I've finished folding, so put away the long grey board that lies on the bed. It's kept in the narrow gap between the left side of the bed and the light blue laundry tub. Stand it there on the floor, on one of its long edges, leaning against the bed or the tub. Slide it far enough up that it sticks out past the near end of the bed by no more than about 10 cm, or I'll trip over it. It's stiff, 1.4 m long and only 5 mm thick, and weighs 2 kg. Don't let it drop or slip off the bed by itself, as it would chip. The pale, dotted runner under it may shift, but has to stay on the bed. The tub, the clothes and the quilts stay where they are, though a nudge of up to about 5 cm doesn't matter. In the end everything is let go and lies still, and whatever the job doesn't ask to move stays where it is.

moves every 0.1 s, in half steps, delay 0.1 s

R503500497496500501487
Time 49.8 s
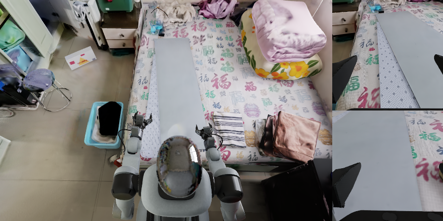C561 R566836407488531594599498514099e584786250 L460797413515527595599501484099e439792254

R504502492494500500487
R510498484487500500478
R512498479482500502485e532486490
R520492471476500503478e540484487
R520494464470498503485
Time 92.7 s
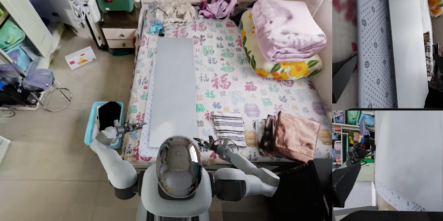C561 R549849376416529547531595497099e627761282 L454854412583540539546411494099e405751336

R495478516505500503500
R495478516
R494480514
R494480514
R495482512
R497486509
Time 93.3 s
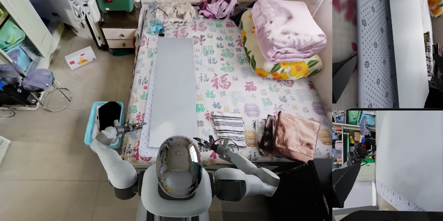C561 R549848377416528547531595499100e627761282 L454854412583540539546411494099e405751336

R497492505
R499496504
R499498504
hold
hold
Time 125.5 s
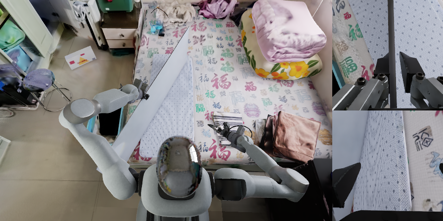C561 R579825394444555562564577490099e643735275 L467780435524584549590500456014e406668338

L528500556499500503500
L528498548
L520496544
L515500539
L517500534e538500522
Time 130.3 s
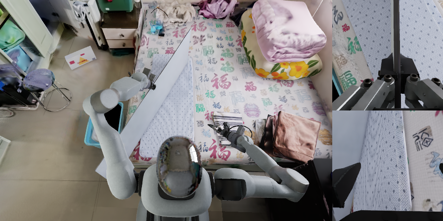C561 R579825394444555562564577490099e643735275 L477780451522586546590500456005e426667349

L503452522506500498495
L503452522508500498495
L503450524508498498495
L503450524510498497495e509478489
L502450527510498497495e510478491
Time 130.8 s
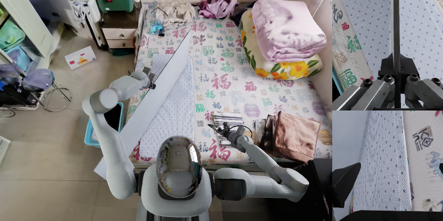C561 R579825394444555562564577490099e643735275 L477777450522587544590500456005e427665348

L503450529510500499495
L505454528510500497495
L505456528510500497495
L503456529510498497495
L501458529510498497495
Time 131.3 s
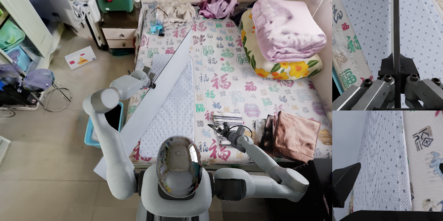C561 R579825394444555562564577490099e643735275 L477776450522587544590500456005e428664348

L501458529510498497495
L501458529510500497495
L501464525508500498495
L501478516
L502490506
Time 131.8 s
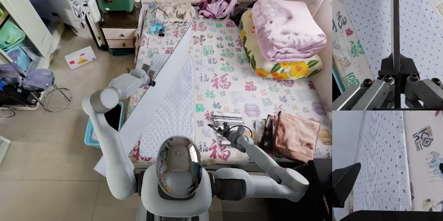C561 R579825394444555562564577490099e643735275 L477771453523585548590501456005e428663347

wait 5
L498500501
L496500499
L491500497500498500495
L486500496501496502495
L481502493501494502495
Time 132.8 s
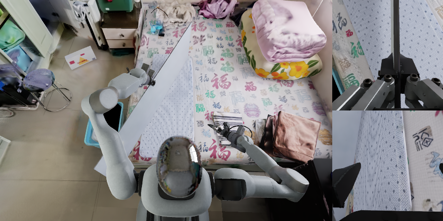C561 R579825394444555562564577490099e643735275 L476770453523585548590500457005e427662346

L479502492
L476502491500494500495
L474500489500494500495
L469500489502492499495
L466502486502492499495e493484485
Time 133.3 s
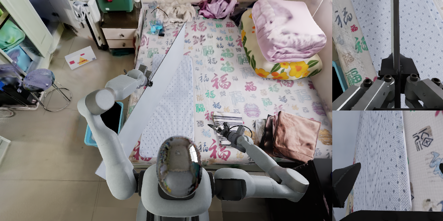C561 R579825394444555562564577490099e643735275 L470770450520585549592500462005e424661344

L462502485500490500495e495482485
L460502481499492503495
L500500500500500500495
L500500500500500500495
L508502504
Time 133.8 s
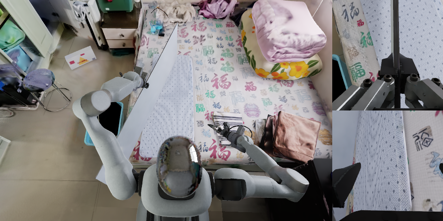C561 R579825394444555562564577490099e643735275 L465771449518585550594500466005e421659342

L506500498
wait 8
L499500498
L497500499
L492500496500498500495
L486500496
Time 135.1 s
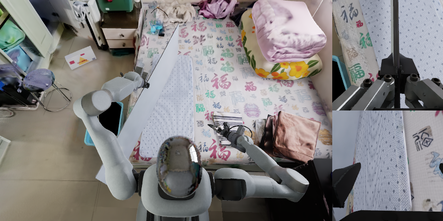C561 R579825394444555562564577490099e643735275 L466771448518585550594500465005e422659342

L479502494500494500495
L474502491500494500495e501488491
L469504489498494501495e501486489
L468504485499494503495
L467504483498492501495
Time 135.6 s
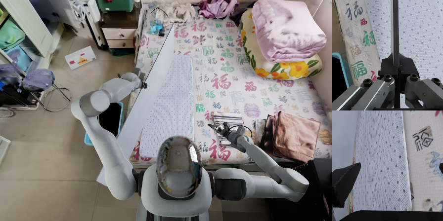C561 R579825394444555562564577490099e643735275 L461770447516584551595501469005e420657339

L462504480500490500495
L455504483500490500495
L452504481500490500495
L454504479498490501495
L455504478498490501495
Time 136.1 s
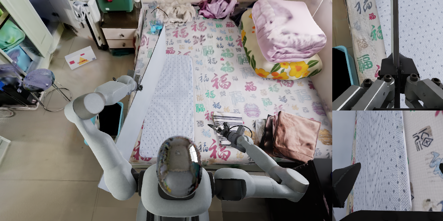C561 R579825394444555562564577490099e643735275 L451770443512584553597500477005e416655335

L457504478498490501495
L455504478498488501495
L456504480500490500495
L456504480500490500495
L455504478499490503495
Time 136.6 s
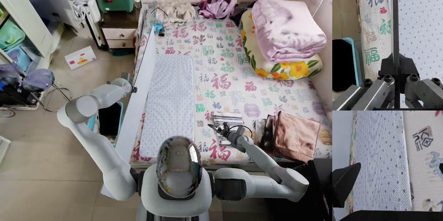C561 R579825394444555562564577490099e643735275 L441770438507584553599500487005e410654330

L455504478499490503495
L458506480498490501495e469506481
L462506480500492500495e469510481
L479504486
L486504488498498501495
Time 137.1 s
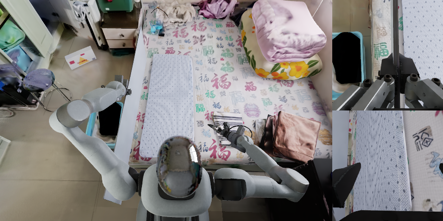C561 R579825394444555562564577490099e643735275 L432770435502584554600501494005e405654326

L484502490498496501495
L480504490
L478506490498496501495
L482506489498496501495
L486506490
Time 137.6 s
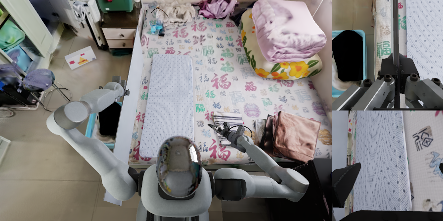C561 R579825394444555562564577490099e643735275 L429770433501584554600501497005e404654324

L486506490498496501495e482508491
L484506490e481510491
L487504493
L496504493
L498504494
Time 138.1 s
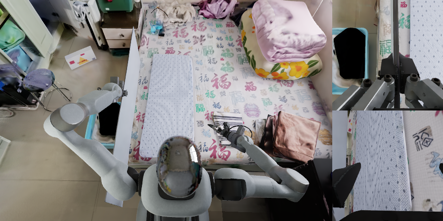C561 R579825394444555562564577490099e643735275 L427770432500584554600500499005e401655322

L496506495
L497506497
L497506497
L499506496
L499504496
L499504496
L499504498
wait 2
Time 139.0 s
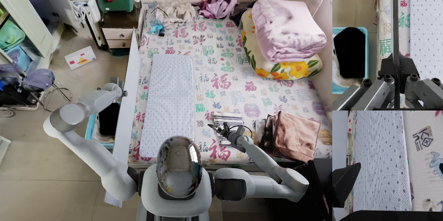C561 R579825394444555562564577490099e643735275 L426771432500585553600501499005e401656323

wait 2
L500502500
hold
L500508500
L500512500
L500516500
L500518500
L500520500
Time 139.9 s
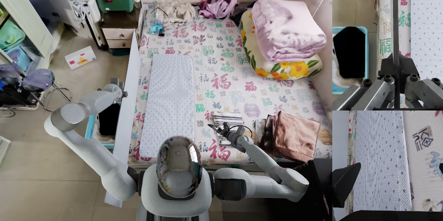C561 R579825394444555562564577490099e643735275 L426774432500585553600501499005e401657324

L500518500
L500518500
L501516502
L501516502
L501516502e490514503
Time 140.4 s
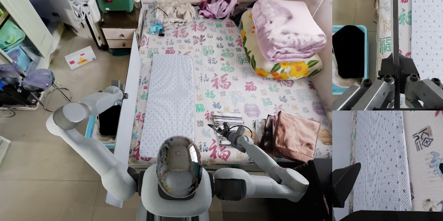C561 R579825394444555562564577490099e643735275 L426778431500585553600501499005e401658326

L501510502e490512501
L501506502
L499508503
L499508503
L498510501
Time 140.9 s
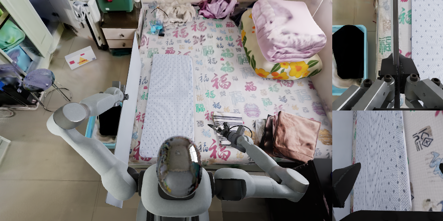C561 R579825394444555562564577490099e643735275 L426780432500585553600501498005e400660326

L497512499
L499512496
L498512494
L498512492
L498512492
L498512492
L498510492
L498510492
L498510492
L498510492
L498510492
L498510492
L498510492
L498510492
L498508492
L498508492
L498510492498498501514
L498510492498498501509
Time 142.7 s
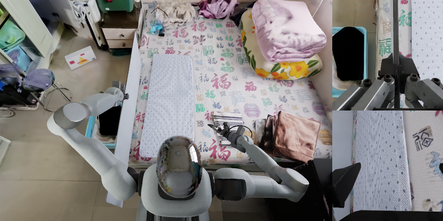C561 R579825394444555562564577490099e643735275 L426780433500584555600501499006e400660327

L499510490498500501507
L498514486
L498512488
L498508492
L499506496
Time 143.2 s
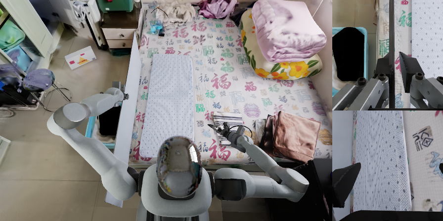C561 R579825394444555562564577490099e643735275 L426780433500584554600501499013e400661327

L499508498
L500508500
L501506502
L499506504
L499506504
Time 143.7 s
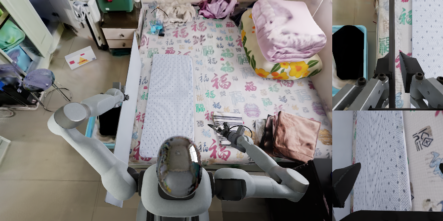C561 R579825394444555562564577490099e643735275 L426782432500584554600501499013e400661327

L501504504
L501502504
L501500504
L502498506
L502496506
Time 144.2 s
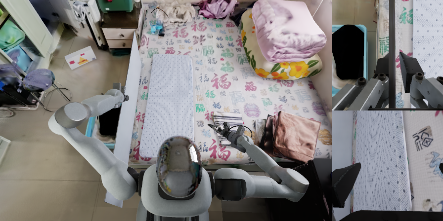C561 R579825394444555562564577490099e643735275 L426783432499584554600501499013e400662328

L504496505
L503496503
L503498501
hold
L500500500500500500486
L500500500500500500486
L500500500500500500492
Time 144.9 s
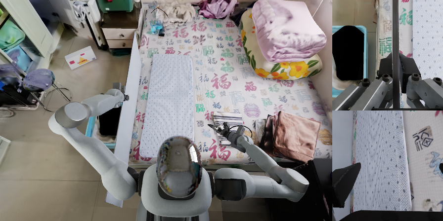C561 R579825394444555562564577490099e643735275 L426783433500584554600501499005e400662328

L498500501500498500495
L498500501500498500495
L498500501500498500495
hold
hold
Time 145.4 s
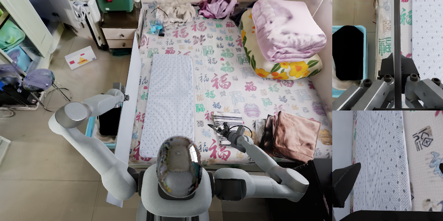C561 R579825394444555562564577490099e643735275 L426783433500584554600501499005e400662328

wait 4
L500498500
L500496500
L500496500
L500494500
L502492499
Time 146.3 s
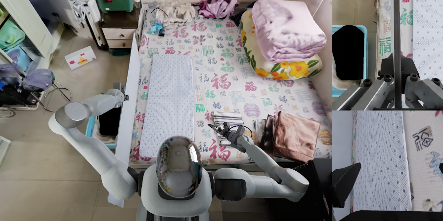C561 R579825394444555562564577490099e643735275 L426783433499584554600501500005e400662328

L503490501
L503488501
L503486503
L503484503
L504482505
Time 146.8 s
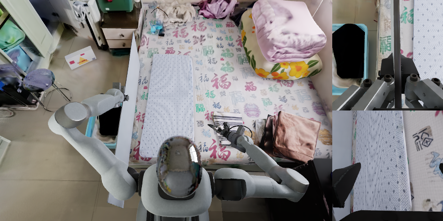C561 R579825394444555562564577490099e643735275 L425783432499585553600501500005e400661328

L504480507
L505478509
L506474511
L506472513
L507468515
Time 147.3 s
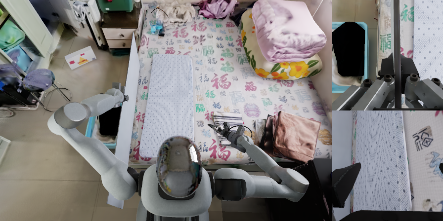C561 R579825394444555562564577490099e643735275 L425783430499586552600502500005e400661327

L507464517
L505462517506502498495
L506460519506502498495
L507458521506502498495
L507460521508502500495
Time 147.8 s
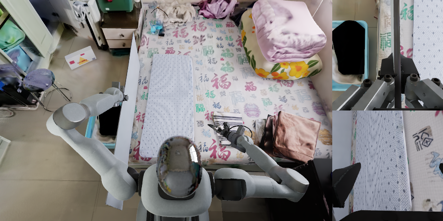C561 R579825394444555562564577490099e643735275 L425780429499586550600501500005e400660326

L507460523508502500495
L507462523508500500495
L507464523508500500495
L507466523508502500495
L510466524508502498495
